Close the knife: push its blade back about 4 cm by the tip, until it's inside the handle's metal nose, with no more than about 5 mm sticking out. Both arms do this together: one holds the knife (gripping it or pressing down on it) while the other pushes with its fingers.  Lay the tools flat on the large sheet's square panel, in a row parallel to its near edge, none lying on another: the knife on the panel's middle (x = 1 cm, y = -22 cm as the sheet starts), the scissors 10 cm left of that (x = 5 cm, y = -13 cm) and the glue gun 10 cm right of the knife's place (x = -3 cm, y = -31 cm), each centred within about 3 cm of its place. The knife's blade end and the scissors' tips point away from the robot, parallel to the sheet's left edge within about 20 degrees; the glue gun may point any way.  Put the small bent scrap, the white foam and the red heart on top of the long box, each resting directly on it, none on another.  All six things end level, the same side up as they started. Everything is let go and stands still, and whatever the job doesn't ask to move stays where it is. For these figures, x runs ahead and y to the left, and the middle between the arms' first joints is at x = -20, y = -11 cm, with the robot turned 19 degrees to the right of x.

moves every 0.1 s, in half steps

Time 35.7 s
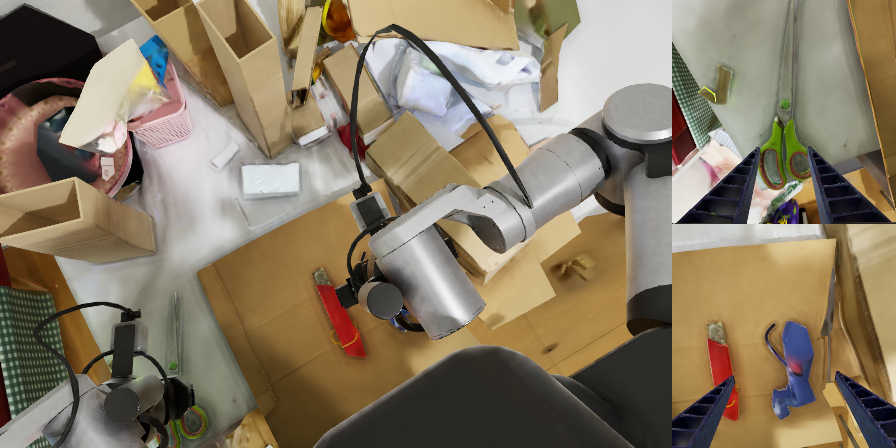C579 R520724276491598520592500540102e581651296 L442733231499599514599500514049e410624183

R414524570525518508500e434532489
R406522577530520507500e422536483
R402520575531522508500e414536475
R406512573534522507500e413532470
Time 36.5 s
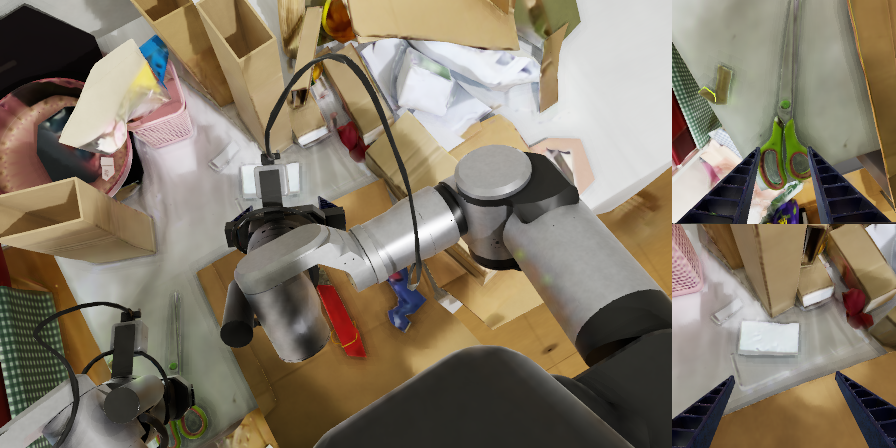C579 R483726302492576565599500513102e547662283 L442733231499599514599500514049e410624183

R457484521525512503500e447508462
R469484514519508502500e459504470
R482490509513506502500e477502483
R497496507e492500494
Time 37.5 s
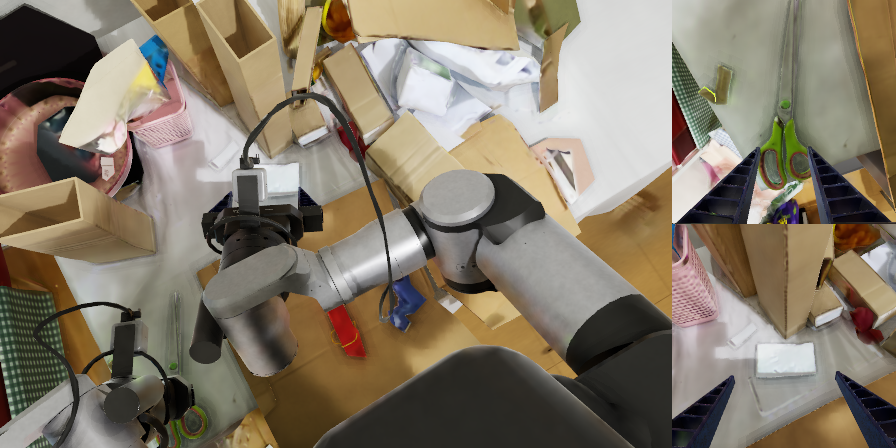C579 R477725307494566575600500507102e540664277 L442733231499599514599500514049e410624183

R501556527
R499560526
R500560529e492500494
R501558527e490498493
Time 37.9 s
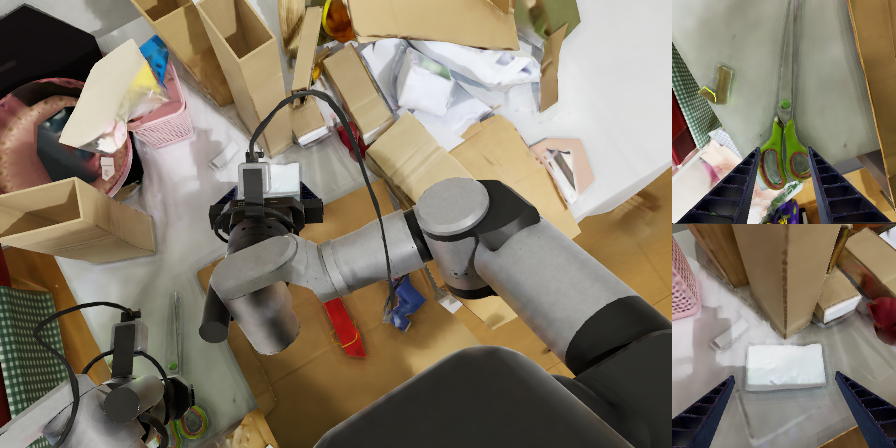C579 R477737312495567574600500507102e539665276 L442733231499599514599500514049e410624183

R498540523
R498530514
R498522508
R502516505
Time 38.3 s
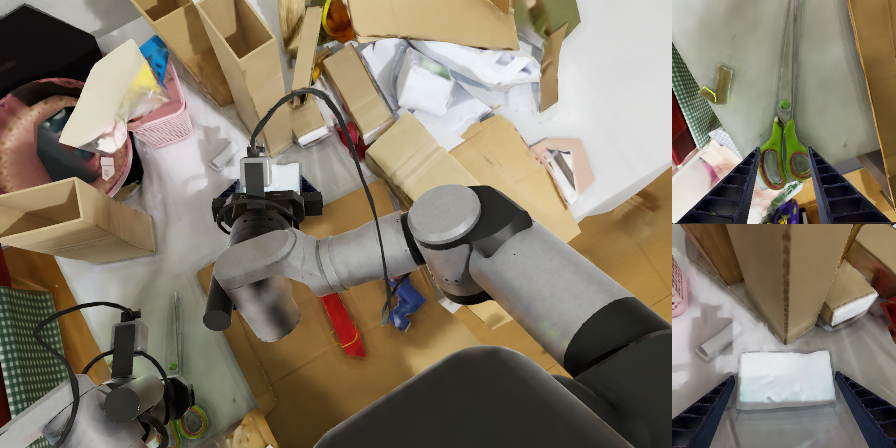C579 R477743316495566575600500507102e538665274 L442733231499599514599500514049e410624183

R500510500498500499480
R499506497498500499480
R498502495499498502488
R498502495499498502489
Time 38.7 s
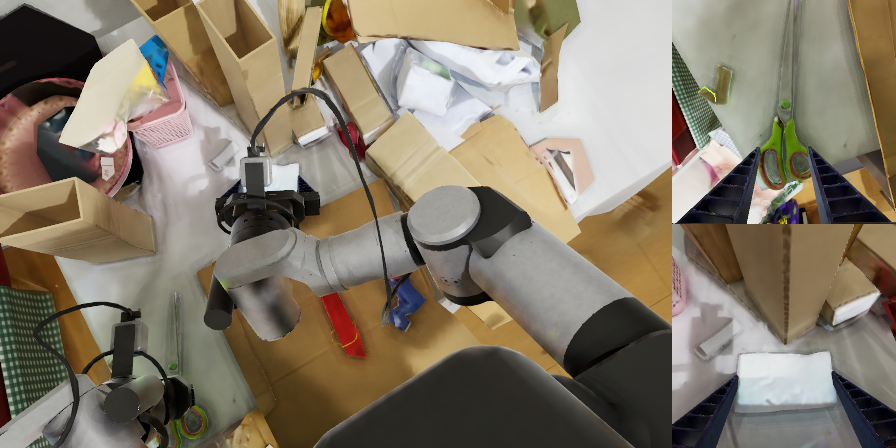C579 R477743316495566575600500507094e538665274 L442733231499599514599500514049e410624183

R499504497498500499489
R499504497498500499489
R500478496
R499454493
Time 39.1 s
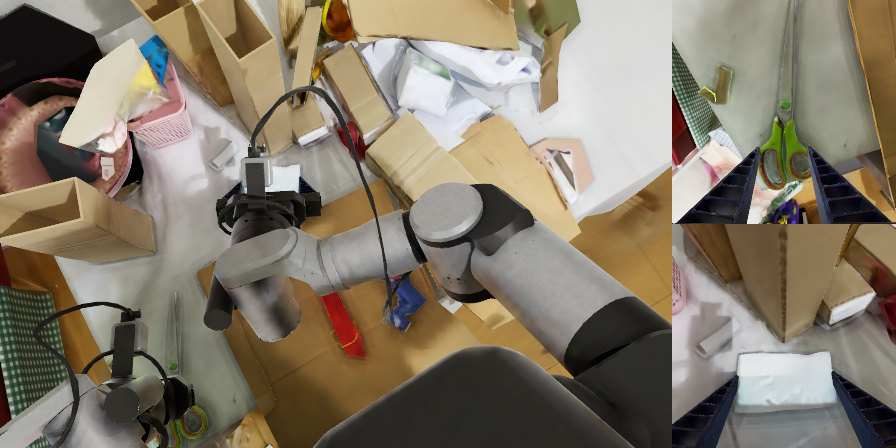C579 R477742315495567574600499507094e538665275 L442733231499599514599500514049e410624183

R496432480
R496426463
R496440458e493474519
R497454463e489472515
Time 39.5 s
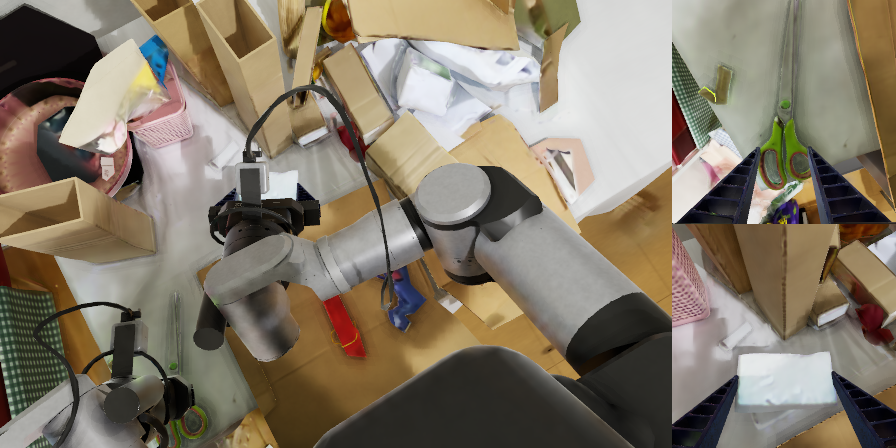C579 R477729309495568573600500506094e539661279 L442733231499599514599500514049e410624183

R500474482
R498490495
hold
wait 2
R521494503502494501490
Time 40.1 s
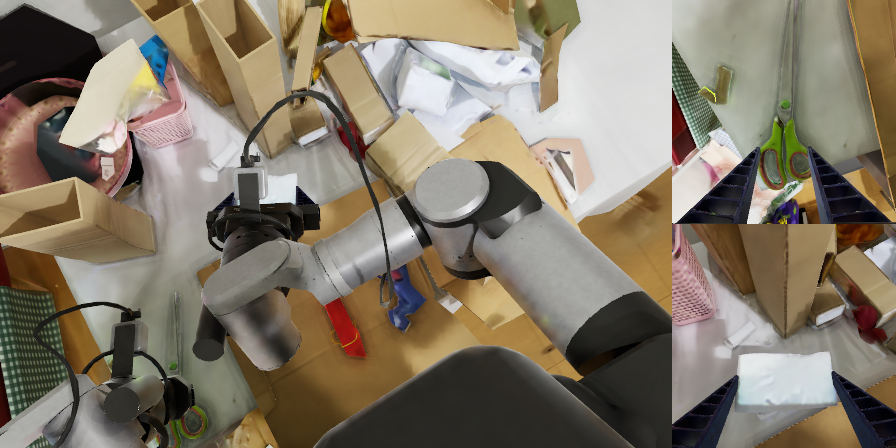C579 R478726307494567574600500508094e540659281 L442733231499599514599500514049e410624183

R542488505500488500490
R559490501498484499490
R560490500500480500490
R563492499500480500490e567470545
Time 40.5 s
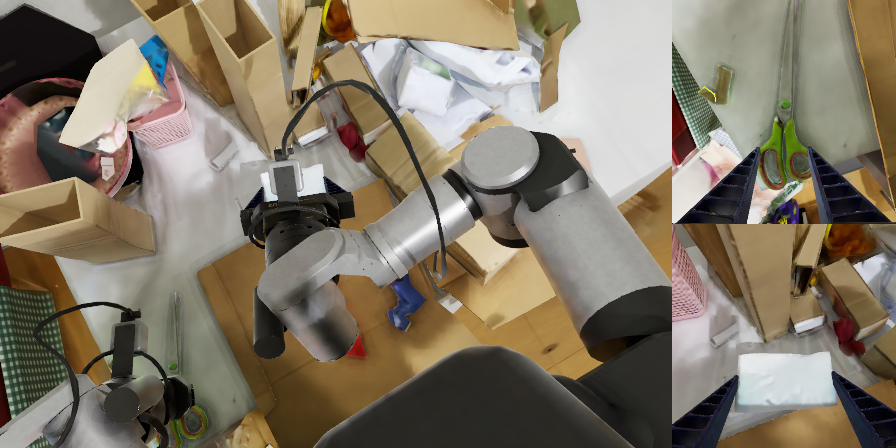C579 R490723308486567573598500519094e553657289 L442733231499599514599500514049e410624183

R562494496498480499490e564464542
R560492500500480500490
R560496500500480500490
R563500497498480499490
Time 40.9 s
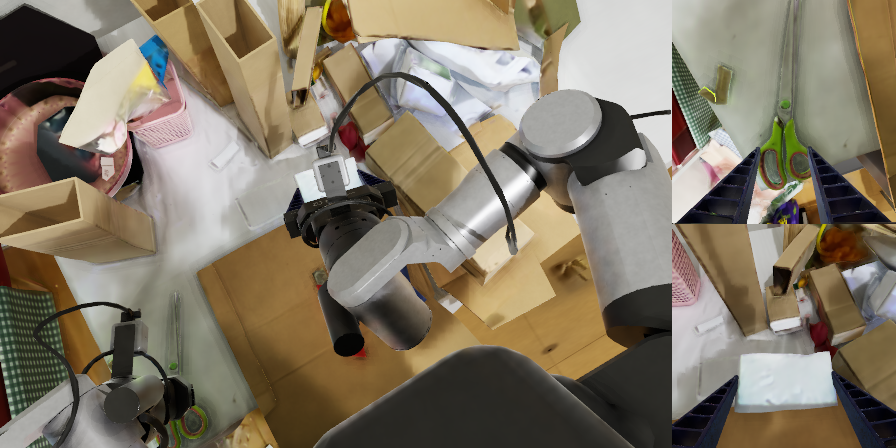C579 R501722309477566571595500531094e566651296 L442733231499599514599500514049e410624183

R563500497498480499490
R563502497498480499490
R563504497498480499490
R565504498498482499490
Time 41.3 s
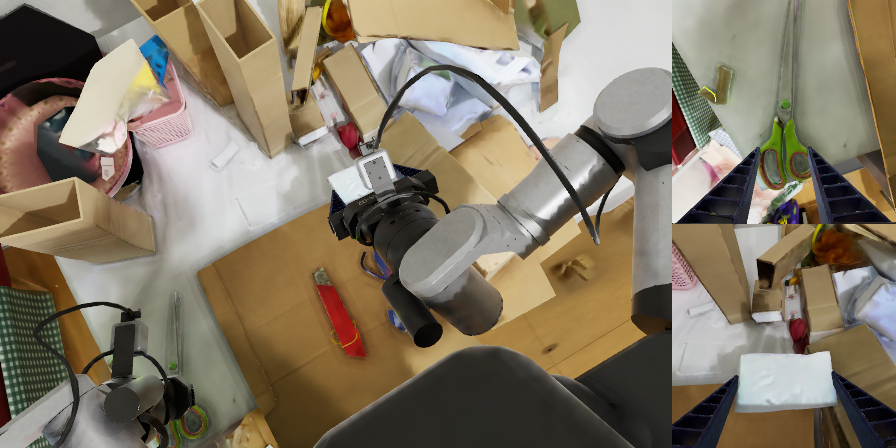C579 R515721310466566566589500546094e586642298 L442733231499599514599500514049e410624183

R567506499499482497490
R565506498499482497490
R567506499498482499490
R567506499498482499490
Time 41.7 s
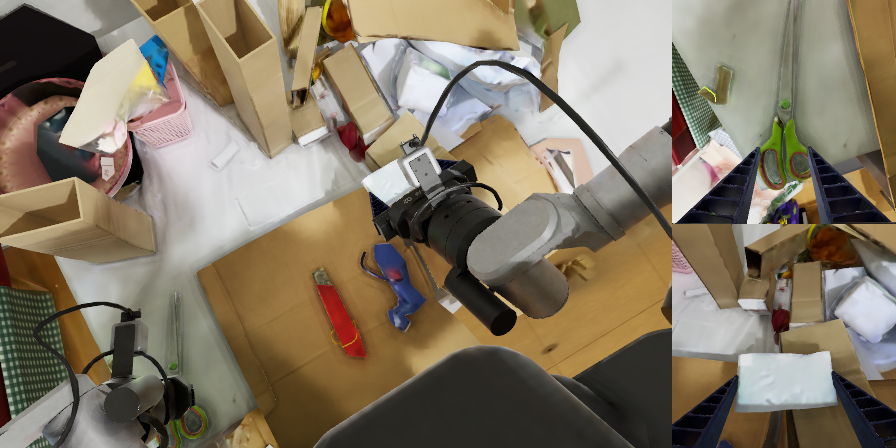C579 R528721311457566561582500557094e603633295 L442733231499599514599500514049e410624183

R569506499499482497490
R567508499498482499490e580458454
R569512499498482499490e574460451
R547526503499490497490
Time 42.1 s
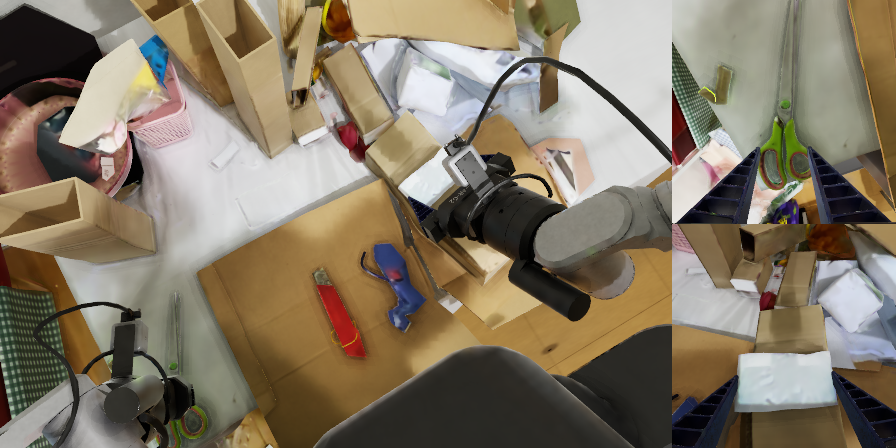C579 R541723311450567555574500568094e617624287 L442733231499599514599500514049e410624183

R523538502499496497490
R504530497
R505522498
R499510497500500500514
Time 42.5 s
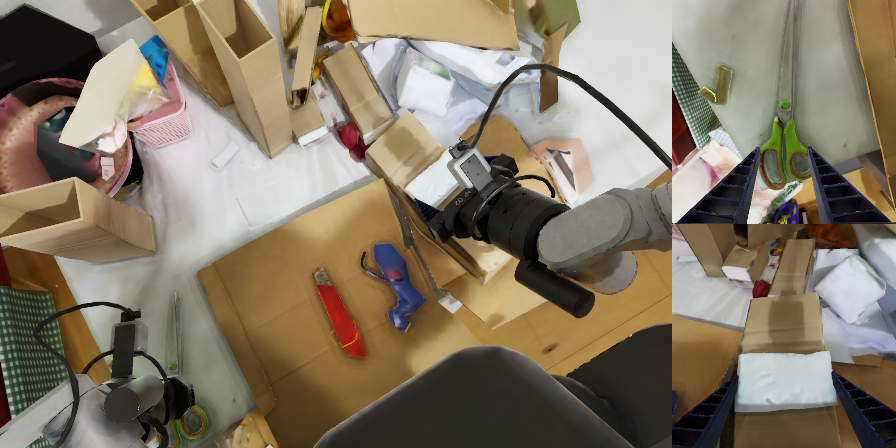C579 R543728311449567554573500568094e617626287 L442733231499599514599500514049e410624183

R499506497500500500511e507508494
R501502498500500500508e508506493
hold
hold
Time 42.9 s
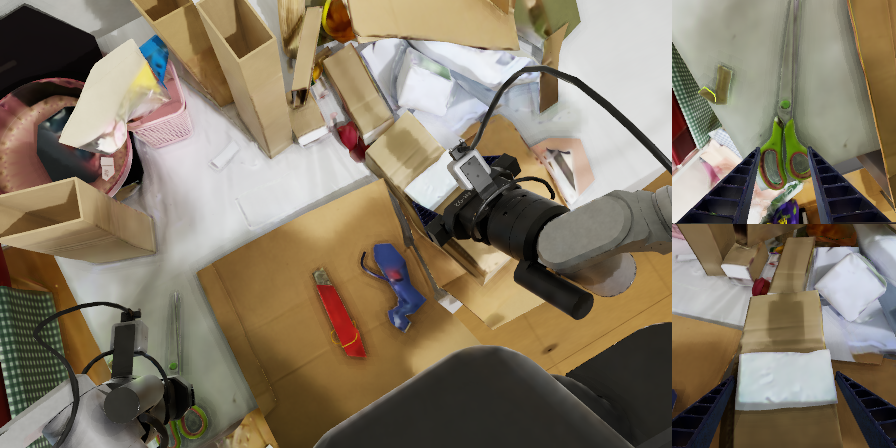C579 R543728311450567554573500568102e618627286 L442733231499599514599500514049e410624183

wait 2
R500484500
R500466500
R499446497
R502438490
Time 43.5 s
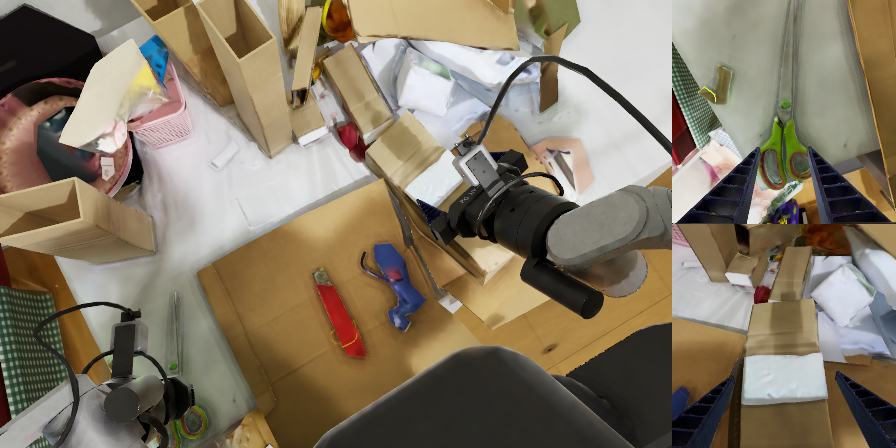C579 R544721310450568554573499568102e620621284 L442733231499599514599500514049e410624183

R504448491
R501462494
R499480497
R496492498
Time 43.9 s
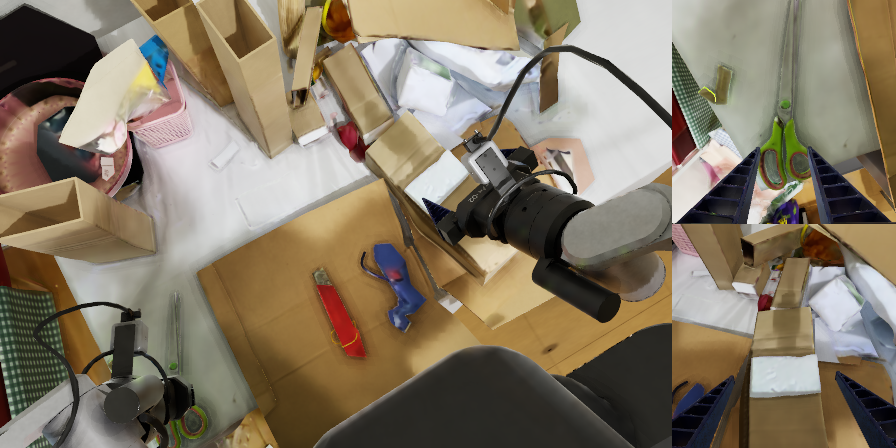C579 R545715309450567554573500568102e622616282 L442733231499599514599500514049e410624183

hold
hold
hold
hold
R481502511494498495489
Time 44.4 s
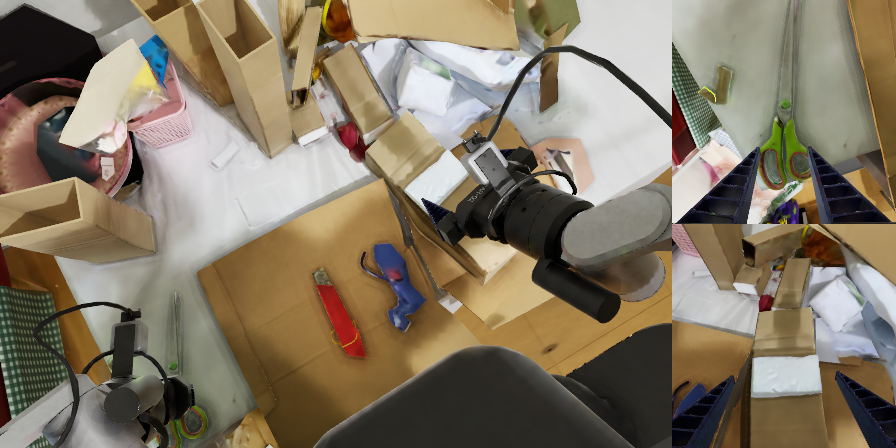C579 R545715309451569553573500568101e621616283 L442733231499599514599500514049e410624183

R466506521488500488489
R443500535486500487477
R440502538483500485482
R435502544483498485475
